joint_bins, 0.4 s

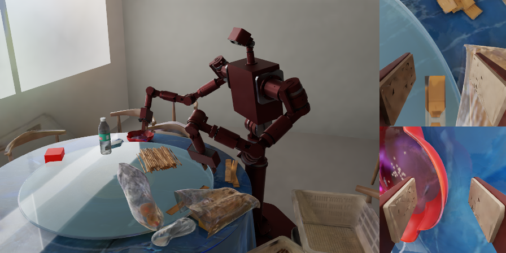R joints 150 -59 -63 -42 28 100 -2, 520 -551 48, 27 41 -87, -48 -73 -49, 43. L joints 18 78 -51 -68 -75 122 102, 385 308 135, -42 -27 -86, -53 85 -1, 43. Camera 952 1622 871, -31 -89 -34, -94 33 0

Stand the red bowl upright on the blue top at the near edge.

128 127 128 131 127 125 127 148 128 128 128 128 128 128 128 150
